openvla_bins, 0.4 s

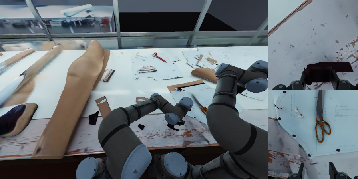R 688 71 811, -1 65 76, 96 -20 18, 45. L 319 277 888, -1 64 77, 83 43 -35, 46. Camera 961, 1 -64 -77

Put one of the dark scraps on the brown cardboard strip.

128 128 128 128 128 128 131 123 126 128 128 128 128 122
